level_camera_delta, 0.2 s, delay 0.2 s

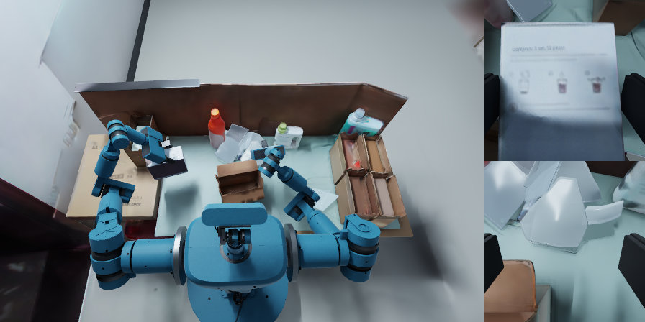R 109 1172 695, -11 84 54, 98 0 20, 72. L -316 1101 640, 49 86 12, 26 -1 -97, 72. Camera 1396, 1 88 48, 100 -1 0

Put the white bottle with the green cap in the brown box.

R557498585508502501501 L384556485499496499461
